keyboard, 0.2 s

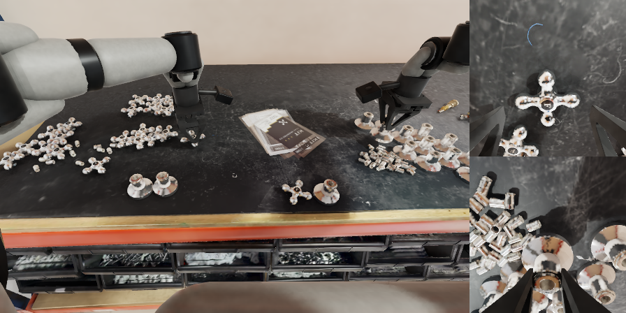R 395 364 479, 1 100 -1, -3 1 100, 25. L -112 391 483, 0 100 0, 28 0 -96, 77. Base. Camera 439, 0 71 70, 100 0 0

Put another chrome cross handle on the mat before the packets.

R> a28 f3 s15 k1 x25 L> f4
